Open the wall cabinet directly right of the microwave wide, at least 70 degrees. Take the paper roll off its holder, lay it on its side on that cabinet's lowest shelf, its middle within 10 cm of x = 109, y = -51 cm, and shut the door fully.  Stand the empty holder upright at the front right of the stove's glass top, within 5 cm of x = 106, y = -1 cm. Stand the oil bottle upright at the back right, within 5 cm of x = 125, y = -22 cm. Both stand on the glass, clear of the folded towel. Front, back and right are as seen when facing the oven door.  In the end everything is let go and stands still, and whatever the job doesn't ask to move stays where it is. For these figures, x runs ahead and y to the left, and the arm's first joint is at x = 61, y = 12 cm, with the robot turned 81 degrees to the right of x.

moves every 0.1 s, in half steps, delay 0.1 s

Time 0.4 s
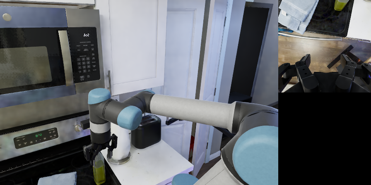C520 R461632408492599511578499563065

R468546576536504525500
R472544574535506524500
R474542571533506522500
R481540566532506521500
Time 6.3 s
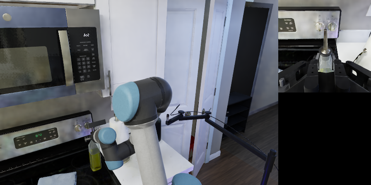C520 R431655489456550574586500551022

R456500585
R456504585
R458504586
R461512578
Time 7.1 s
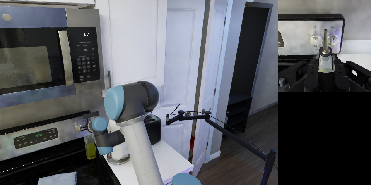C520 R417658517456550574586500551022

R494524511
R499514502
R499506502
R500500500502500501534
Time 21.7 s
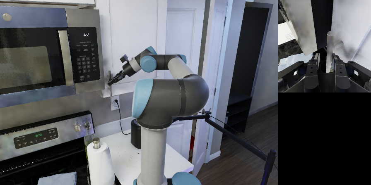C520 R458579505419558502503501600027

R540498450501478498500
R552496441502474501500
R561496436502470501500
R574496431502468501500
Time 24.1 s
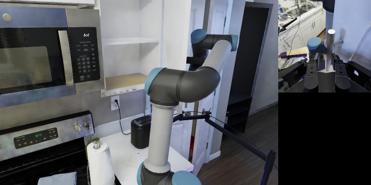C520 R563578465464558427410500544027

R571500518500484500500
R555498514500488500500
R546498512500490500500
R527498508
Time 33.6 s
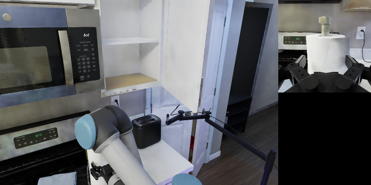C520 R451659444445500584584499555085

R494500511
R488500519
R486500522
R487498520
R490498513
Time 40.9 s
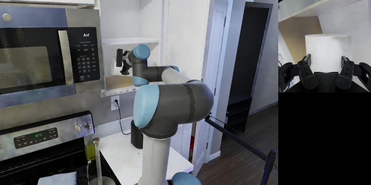C520 R472560533459542581500411546059

R444552591496474472490
R455562576497478478490
R462564564496482482490
R477552538498490489490
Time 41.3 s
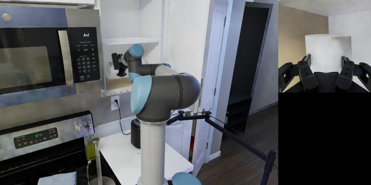C520 R463570549455551573478414546059

R484540521499494494490
R494528505
R496526502
R497516500
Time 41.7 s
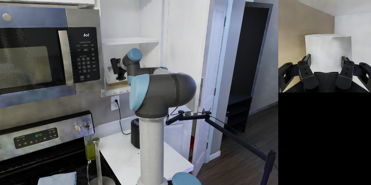C520 R461577553454553572473415545059

R497508500
R497502500500500500526
R497502500500500500526
R497502500500500500526
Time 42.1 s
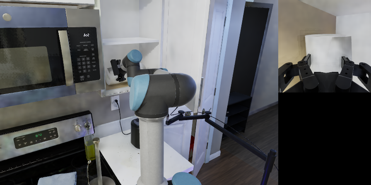C520 R461578553455553572473415545063

R499502502500500500519
R500500500500500500507
hold
hold
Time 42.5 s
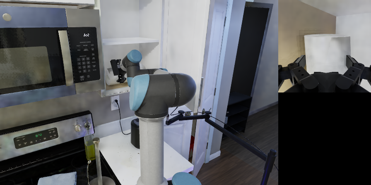C520 R461579553454553572473415545085

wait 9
R515482476
R530464453
R546456412493498500500
R551462391487496500500
R553474370480494500500
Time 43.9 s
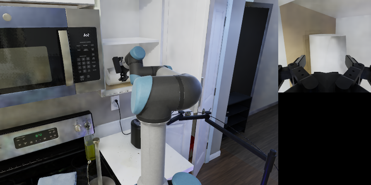C520 R466573542454555570472417548085

R549484367477494498500
R547496363474494498500
R548500366473494500500
R552506367470492503500
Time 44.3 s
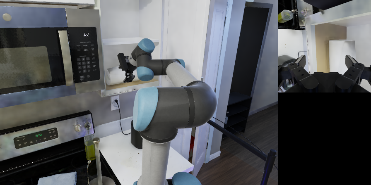C520 R475571518452565558469425559085

R554508368470492503500
R556514375469492504500
R557516383470494507500
R557520393468494509500
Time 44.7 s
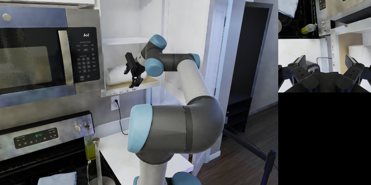C520 R485573493448574542467437571085

R555518399471496508500
R552520407473496510500
R551520408474498511500
R552520411476498512500
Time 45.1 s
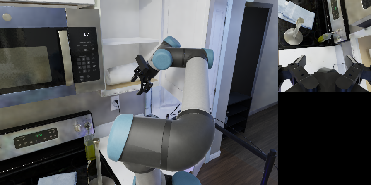C520 R495577475442578525469451581085

R552518411477500510500
R556518412477502510500
R560520410476504512500
R578518413477506510500
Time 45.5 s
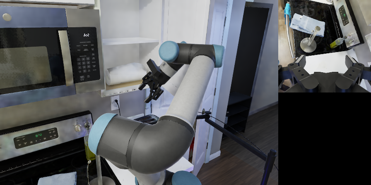C520 R504581458436576512472462588085

R591516418480506510500
R612510431483506510500
R623508442483506510500
R636504452484504508500
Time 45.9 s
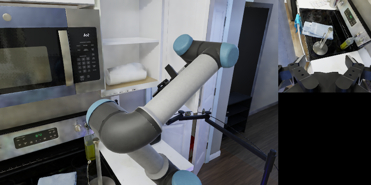C520 R522584443431572504477473594085

R636504455485502506500
R638502459488502506500
R638502463490502507500
R643502479491502506500
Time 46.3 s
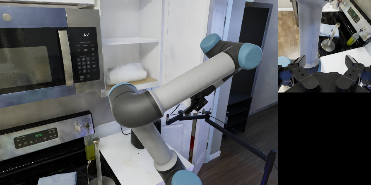C520 R546585435428569499480480596085

R642504494491500506500
R636508529491498506500
R625512556491496506500
R607514590489496504500
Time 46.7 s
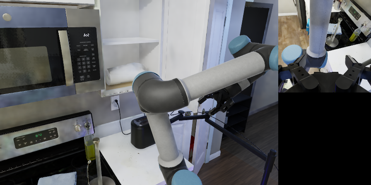C520 R571586436425566495480485597085

R594516605490496503500
R565518624490494503500
R546518632492492504500
R511518638490490503500
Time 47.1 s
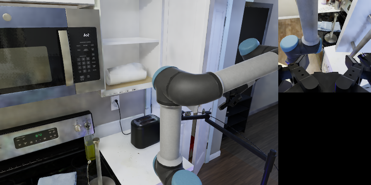C520 R587589455423563488477491597085

R491518638490490503500
R462518634490490503500
R450518630490492503500
R425514606492492501500
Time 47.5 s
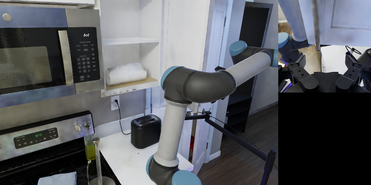C520 R584592480423560479471496596085

R411510588494492501500
R417506548496496502500
R436506522
R469504502
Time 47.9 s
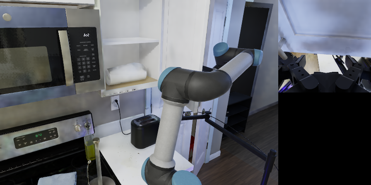C520 R569594494423559474467500595085

R486502502
hold
hold
R485500496
R470500493
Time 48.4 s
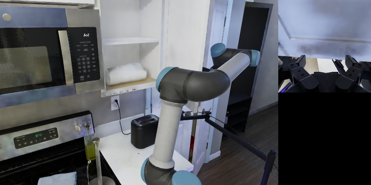C520 R566595494423558474468500595085

R451498488500506500500
R444498488500512500500
R430498487500520500500
R420500487501524498500
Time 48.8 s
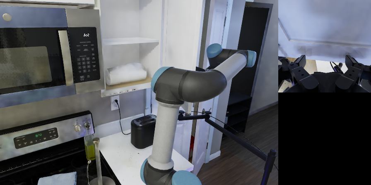C520 R558595492422558478472500596085

R410500490501526498500
R405500494500528500500
R403498500500528500500
R400498503500528500500
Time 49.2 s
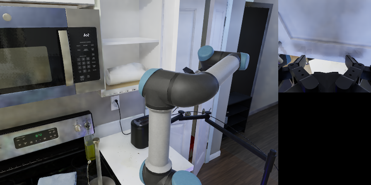C520 R542595491419559491489500599085

R403498510500528500500
R402500514500528500500
R404500521500530500500
R405500524500532500500
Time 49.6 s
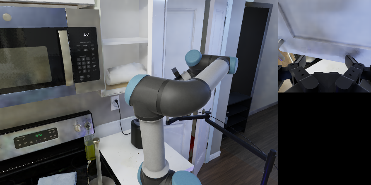C520 R524595493419559506508500600085

R413500530500532500500
R420500530500530500500
R429500532500528500500
R434498531500526500500
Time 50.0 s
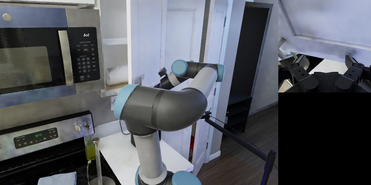C520 R508595498422559522527500596085

R440498533500524500500
R443500532500524500500
R446502535499524502500
R448500536499524502500
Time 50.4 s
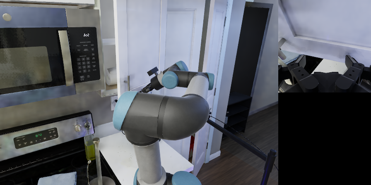C520 R498594505427559534542500591085

R446500542500524500500
R445502546500526500500
R446504552500526500500
R448504553499528502500
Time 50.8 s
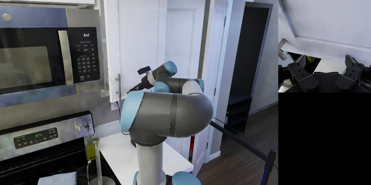C520 R488594513433559546556500583085

R456504549500524500500
R461502546500522500500
R471500538500518500500
R475500534500516500500
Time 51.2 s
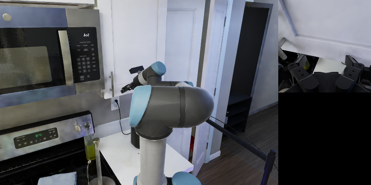C520 R480595521441559555568500573085

R485500524500510500500
R487500520500506500500
R490498517
R490498517
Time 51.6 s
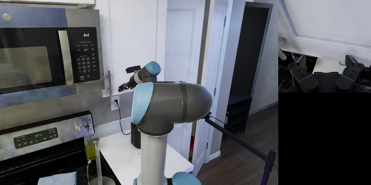C520 R477595526444559559573500569085

R493496512
R498496506
R499496502
hold
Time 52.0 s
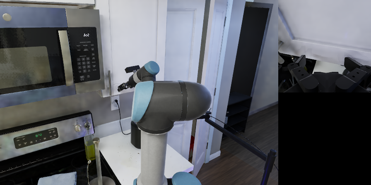C520 R476595527445559559573500568085

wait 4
R514496478
R526494455
R540488433
R543486430
R541484438
